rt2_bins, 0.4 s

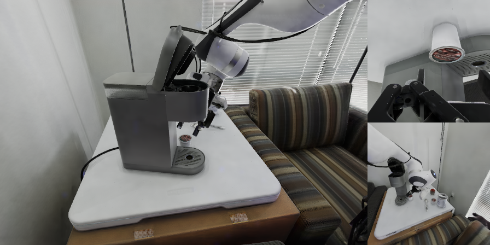R 721 103 78, -7 68 -73, -100 -9 1, 74. Camera 323 472 432, 64 -57 -51, -67 -74 -1

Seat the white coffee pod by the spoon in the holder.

0 128 129 116 128 128 128 42
